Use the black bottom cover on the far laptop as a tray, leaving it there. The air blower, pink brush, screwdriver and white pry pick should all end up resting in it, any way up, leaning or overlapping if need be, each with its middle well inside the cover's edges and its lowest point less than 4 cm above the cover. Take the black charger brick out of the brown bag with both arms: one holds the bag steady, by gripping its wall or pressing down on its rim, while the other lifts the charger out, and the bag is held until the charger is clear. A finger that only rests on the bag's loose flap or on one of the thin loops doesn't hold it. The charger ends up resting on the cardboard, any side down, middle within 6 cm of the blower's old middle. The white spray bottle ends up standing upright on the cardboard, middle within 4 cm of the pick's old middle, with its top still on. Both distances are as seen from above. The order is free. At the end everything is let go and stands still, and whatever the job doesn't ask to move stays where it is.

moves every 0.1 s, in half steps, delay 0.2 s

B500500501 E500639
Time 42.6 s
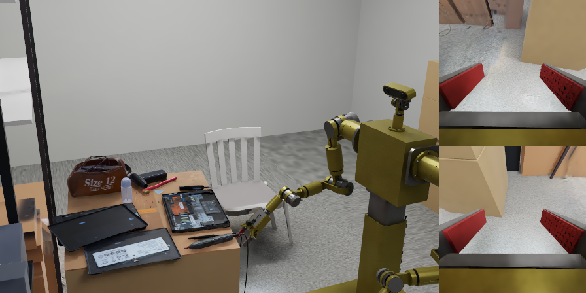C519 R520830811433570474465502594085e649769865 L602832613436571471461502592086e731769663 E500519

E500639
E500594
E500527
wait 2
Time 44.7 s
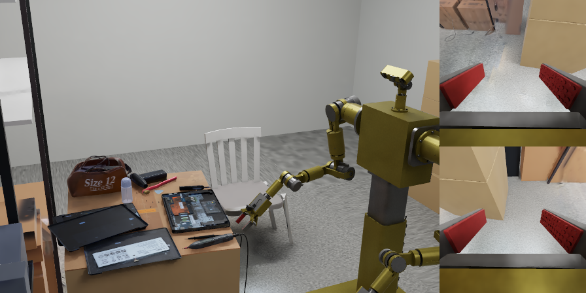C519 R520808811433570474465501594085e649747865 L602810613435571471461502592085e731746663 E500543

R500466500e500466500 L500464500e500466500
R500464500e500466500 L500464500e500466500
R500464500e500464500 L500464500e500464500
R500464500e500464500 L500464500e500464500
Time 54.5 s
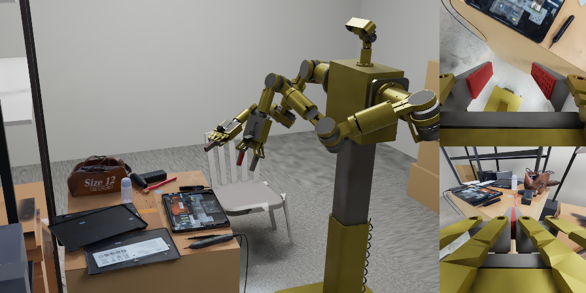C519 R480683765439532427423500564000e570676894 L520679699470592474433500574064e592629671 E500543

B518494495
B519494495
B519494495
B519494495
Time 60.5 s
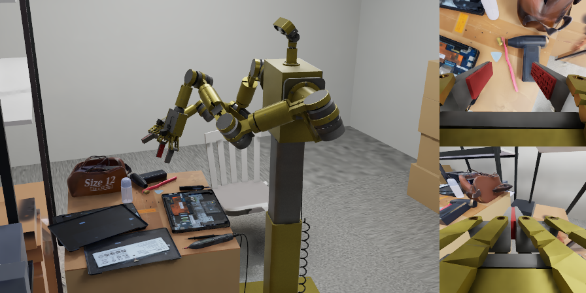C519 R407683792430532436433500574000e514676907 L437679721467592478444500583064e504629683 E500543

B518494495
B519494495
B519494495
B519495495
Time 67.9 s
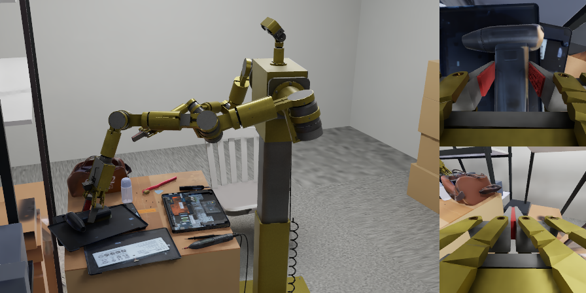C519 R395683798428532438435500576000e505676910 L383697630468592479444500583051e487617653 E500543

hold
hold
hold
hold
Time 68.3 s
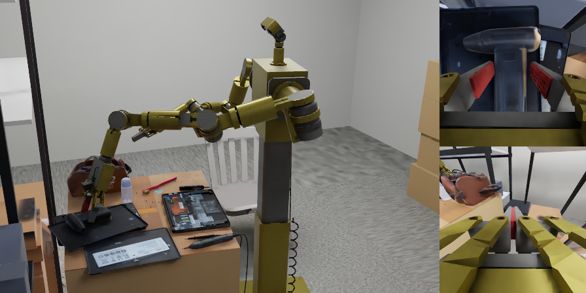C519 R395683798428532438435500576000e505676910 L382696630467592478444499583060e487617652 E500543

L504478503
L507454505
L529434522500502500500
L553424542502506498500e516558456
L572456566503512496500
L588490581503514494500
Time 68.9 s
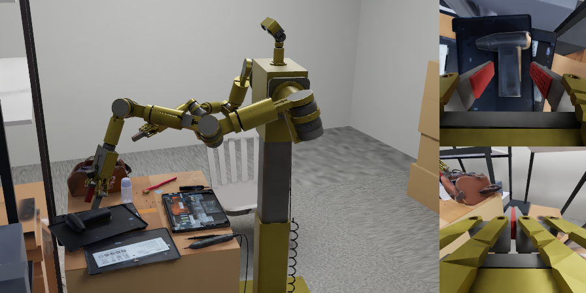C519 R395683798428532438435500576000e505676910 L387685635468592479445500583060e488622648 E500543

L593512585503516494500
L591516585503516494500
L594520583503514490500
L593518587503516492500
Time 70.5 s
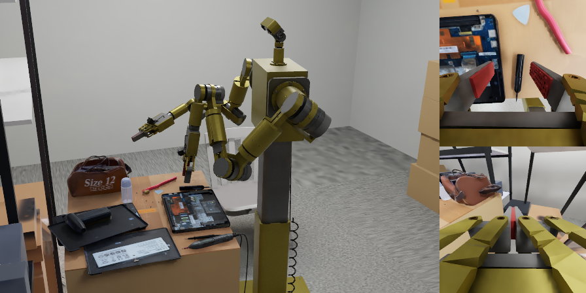C519 R395683798428532438435500576000e505676910 L464692703484599498484500599060e502665667 E500543

L516502516e492490485
hold
hold
hold
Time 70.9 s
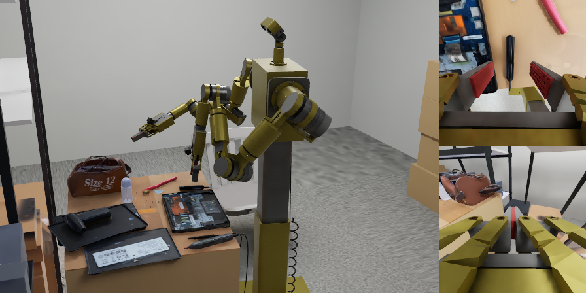C519 R395683798428532438435500576000e505676910 L470693709486599499487500599060e502665669 E500543

hold
L500500500500500500468
L502500500500500500468
L500500500500500500476
hold
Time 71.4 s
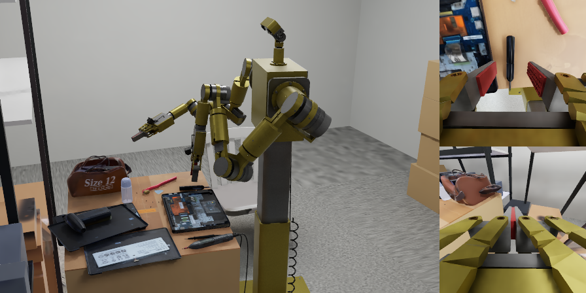C519 R395683798428532438435500576000e505676910 L470693709486599499488500599042e502665668 E500543

L500498500500500500506
hold
hold
hold
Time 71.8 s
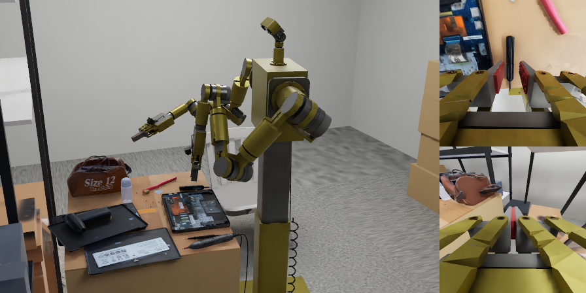C519 R395683798428532438435500576000e505676910 L470693709485599499488500599026e502665668 E500543

hold
L497516495499500506500
L491532493500502512500
L495538491499502508500
L501538496497502504500e514516470
L500530498e513512480
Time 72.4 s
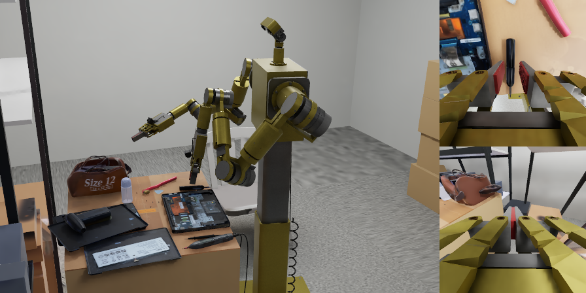C519 R395683798428532438435500576000e505676910 L469697708480598499488499599026e504668664 E500543

L501522496
L502510500
hold
hold
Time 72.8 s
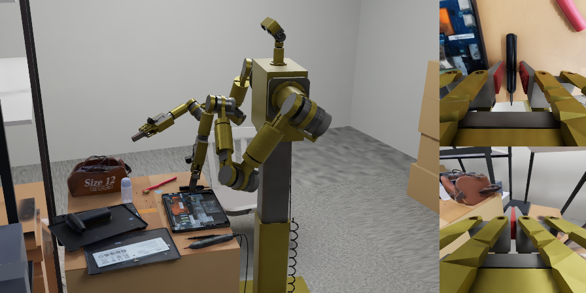C519 R395683798428532438435500576000e505676910 L469703708479598498489499599026e506670661 E500543

hold
L500500500500498500485
L500500500500500500485
L500500500500500500488
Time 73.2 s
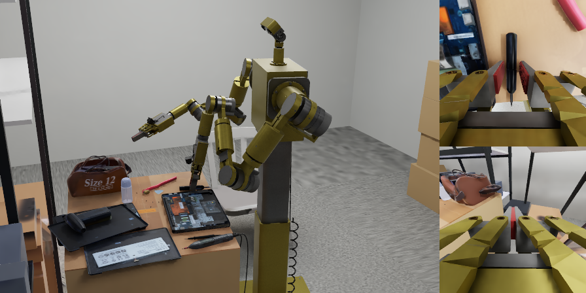C519 R395683798428532438435500576000e505676910 L469703707479598498489500599024e507670661 E500543

L500500500500500500493
L500500500500500500493
L500500500500500500493
L500498500
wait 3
L498476498
L494452497
L471432474502494500490
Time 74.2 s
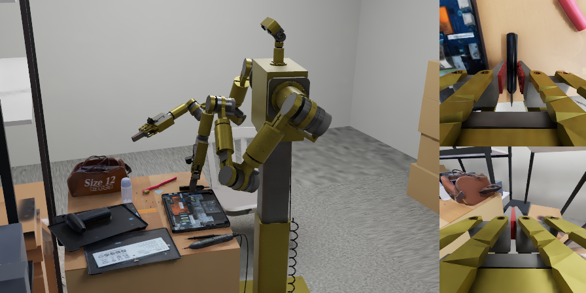C519 R395683798428532438435500576000e505676910 L469702707479598498489500599018e506669661 E500543

L452420449502488500490
L436446423500484500490
L422472407500480502504e482452421
L417484394500478500500e489454414
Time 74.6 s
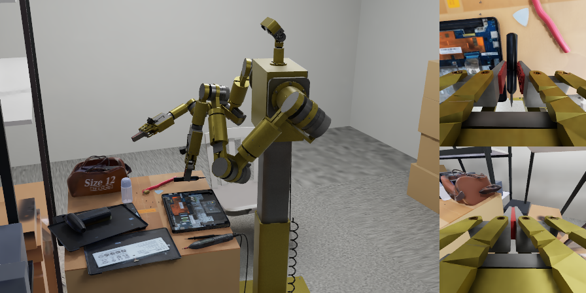C519 R395683798428532438435500576000e505676910 L462689699479598497484499599018e500662660 E500543

L420486392500478500490
L420488392500476500490
L422488393500478500504
L421488395500478500500
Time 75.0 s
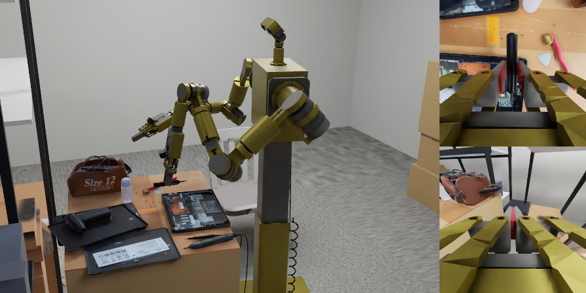C519 R395683798428532438435500576000e505676910 L445686678480598494469499595018e498653646 E500543

L421488396498478500490
L423488395498478500490
L423486399500480500504
L427496399500480500500
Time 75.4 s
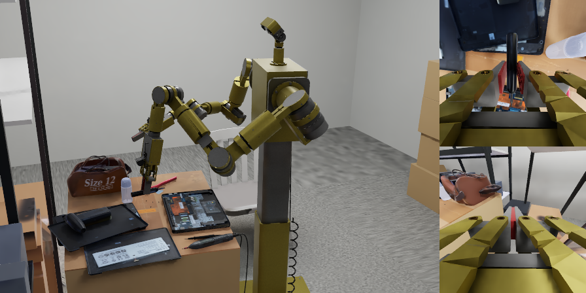C519 R395683798428532438435500576000e505676910 L427684655481598491454499589018e497643637 E500543

L426498403500480502490
L440524421500484500490e483454518
L453544441500488498504e485472524
L472552470500494498500
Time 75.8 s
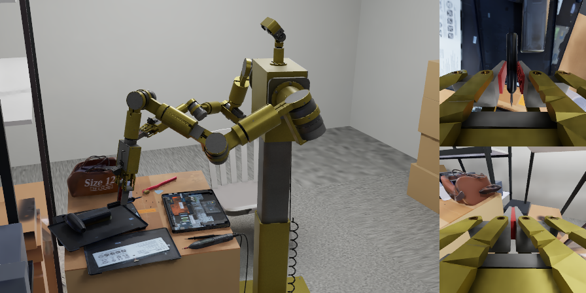C519 R395683798428532438435500576000e505676910 L411684634482598488442499581018e494631634 E500543

L487550488500498500490
L495542493
L497530495
L498514498500500500504
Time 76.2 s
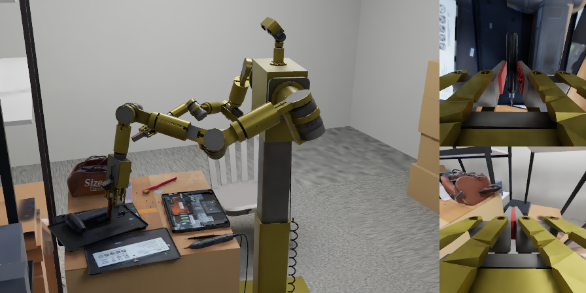C519 R395683798428532438435500576000e505676910 L405694627483598488438499579018e492629637 E500543

hold
L500500500500500500490
hold
L500500502500500500504
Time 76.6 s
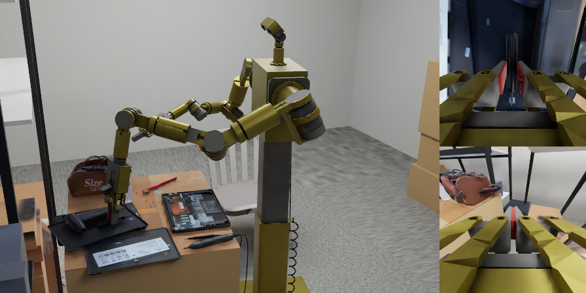C519 R395683798428532438435500576000e505676910 L405697627483598488438499579018e493630638 E500543

L500500500500500500514
L500500500500500500512
L500500500500500500510
hold
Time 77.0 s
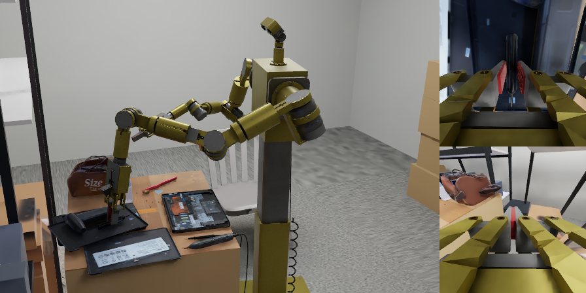C519 R395683798428532438435500576000e505676910 L405697627483598488438499579023e493630638 E500543

hold
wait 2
L503476505
L507454507
L520432529
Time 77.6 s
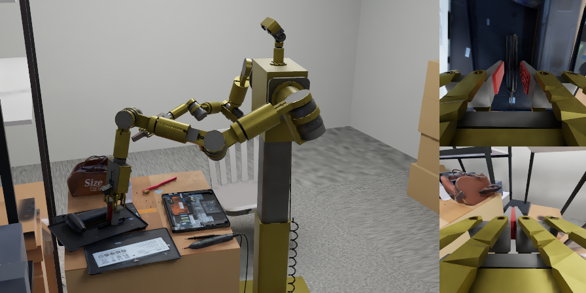C519 R395683798428532438435500576000e505676910 L405697627483598488438499579028e493630638 E500543

L535418551498498502500
L550448577497496504500
L563484597497494504500
L568502606497496504500e507578551
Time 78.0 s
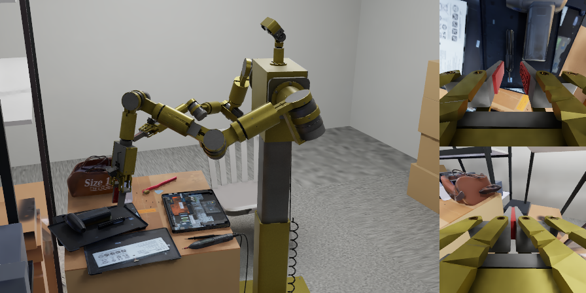C519 R395683798428532438435500576000e505676910 L411683635483597486436500577028e493631639 E500543

L566510606498496502500e505572565
L561514613500494502500
L555512616497494504500
L544512619497494504500
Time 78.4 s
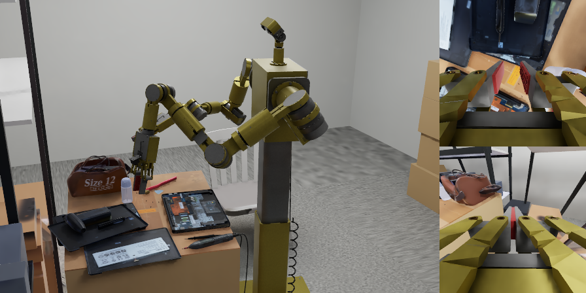C519 R395683798428532438435500576000e505676910 L426682657482597483432500574028e494645649 E500543

L534512624498494502500
L521510628498494502500
L511510627498494502500
L510510622498496502500e493476566
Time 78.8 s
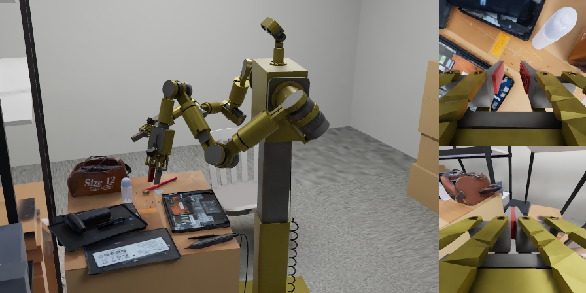C519 R395683798428532438435500576000e505676910 L434685683480596480428500569028e494651666 E500543

L509508612498496502500e493470554
L506504590498496502500
L506502575500498502500
L505502555498498502500
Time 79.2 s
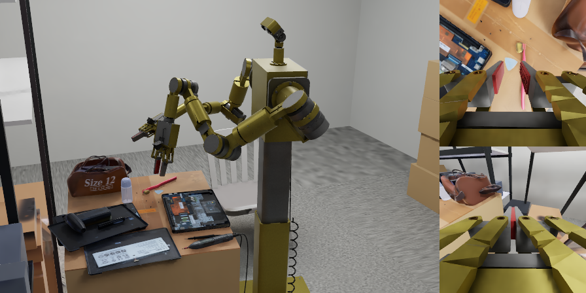C519 R395683798428532438435500576000e505676910 L436687708480595477425500566028e493647680 E500543

L503502535
L500500514
hold
hold
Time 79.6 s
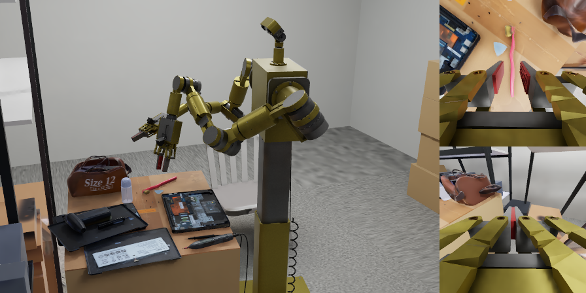C519 R395683798428532438435500576000e505676910 L437688718480595476424500565028e492642686 E500543

hold
L500514500
L500530500
L500544500
L500550500e503522478
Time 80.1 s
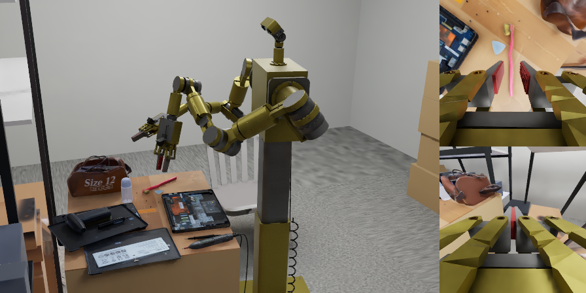C519 R395683798428532438435500576000e505676910 L437690719479595476424500565028e492642686 E500543

L502544498e503518478
L501536496
L500526498
L502520500
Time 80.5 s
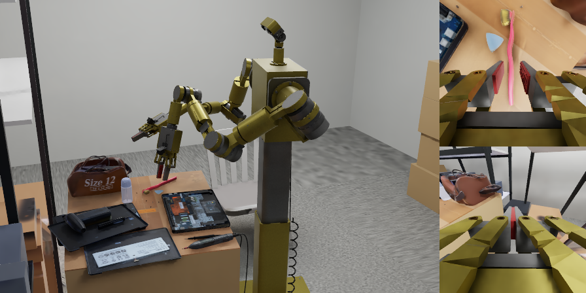C519 R395683798428532438435500576000e505676910 L437699719479595477424500565028e493646683 E500543

L500510500
hold
hold
hold
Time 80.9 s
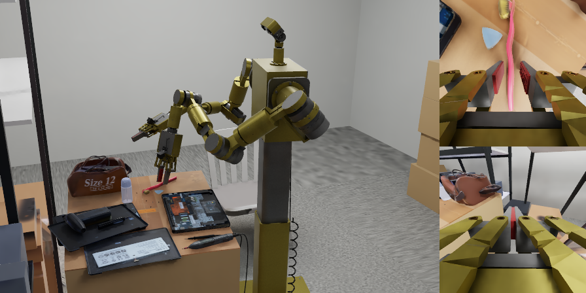C519 R395683798428532438435500576000e505676910 L437702719480595476424500565028e494648683 E500543

L500500500502500502478
L500500500502500502478
L502500500500500500485
L500500500
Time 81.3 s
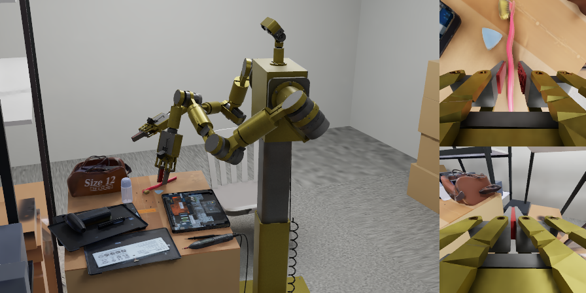C519 R395683798428532438435500576000e505676910 L437702719479595477424499565015e494649682 E500543

hold
hold
hold
hold
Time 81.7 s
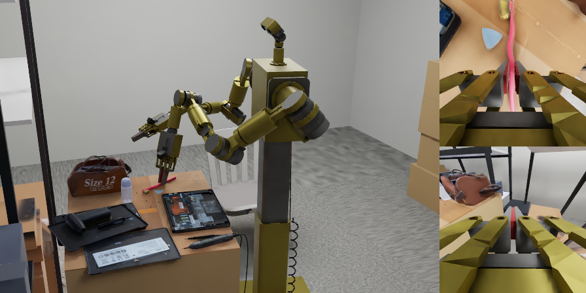C519 R395683798428532438435500576000e505676910 L437703719479595477424499565009e494648682 E500543

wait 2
L498478498
L496456497
L497430475
L499412451500504500500
L503430420500506502500
L508450396502506502500
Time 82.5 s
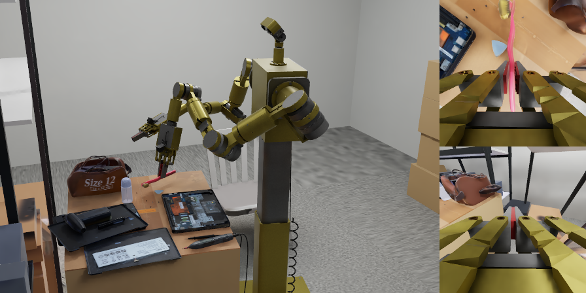C519 R395683798428532438435500576000e505676910 L437692715479595476424500565009e492645680 E500543

L505468384502506500500
L498476379500506502500
L484486377500504502500
L472492379500504500500e511492401
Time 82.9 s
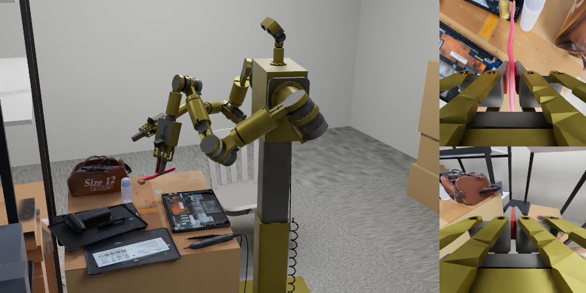C519 R395683799428532439435500576000e505676910 L438682693478595478428499570009e491644664 E500543

L460500380500504500500
L451502381500506502500
L451506383500504502500
L451506384500504502500
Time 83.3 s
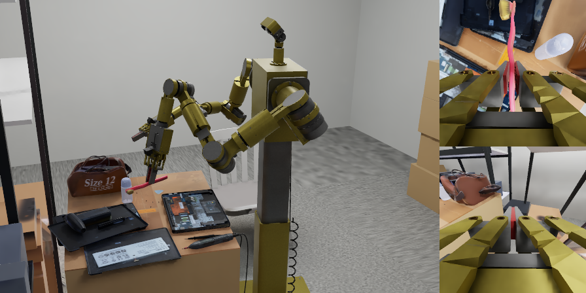C519 R395683799428532439435500576000e505676910 L431681668477595479432499574009e493642645 E500543

L451506386498506500500
L453506387498504500500e513484461
L454510393500504502500e512488471
L455514401502504500500
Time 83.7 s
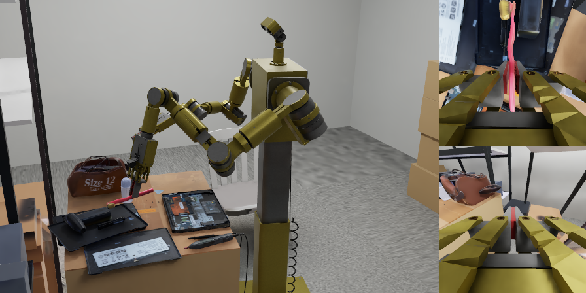C519 R395683799428532439435500576000e505676910 L419682644476595480436500577009e497638631 E500543

L460526418
L467536433498502502500
L479542459
L489548478
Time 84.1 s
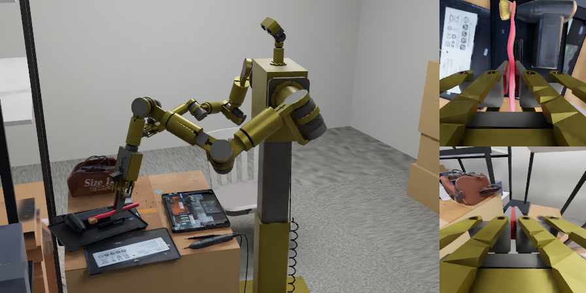C519 R395683798428532439435500576000e505676910 L410687624475595482439499579009e499635627 E500543

L493536489
L495526493e498516512
L496512497e498512512
hold
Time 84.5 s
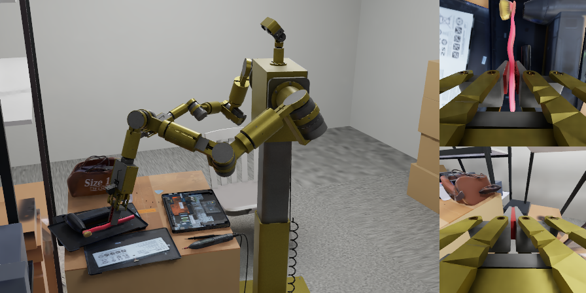C519 R395683798428532439435500576000e505676910 L407695619474595481439499579009e500637626 E500543

hold
hold
hold
R513504480500494502500 L505478505500500500537
R526508457498486502500 L513456510500500500537
